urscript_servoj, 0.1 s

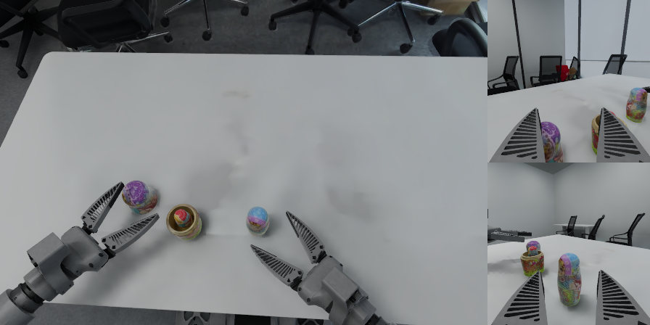R joints -116 -15 1 -121 5 7 35, 373 -44 90, 71 68 -19, 69 -72 1, 99. L joints 108 21 -25 -105 -25 -8 -53, 429 266 117, 79 -60 -16, -61 -80 0, 108. Camera 228 -6 745, 44 4 -90, 3 -100 -3
servoj([-2.0173, -0.2609, 0.0171, -2.1127, 0.0817, 0.1136, 0.6164]) # right
rq_move(45) # right
servoj([1.8791, 0.3630, -0.4433, -1.8392, -0.4302, -0.1318, -0.9332]) # left
rq_move(25) # left

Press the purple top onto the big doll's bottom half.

servoj([-2.0457, -0.2726, 0.0350, -2.1360, 0.0882, 0.0981, 0.6234]) # right
rq_move(42) # right
servoj([1.8376, 0.3723, -0.4550, -1.7652, -0.4563, -0.1606, -0.9694]) # left
rq_move(22) # left
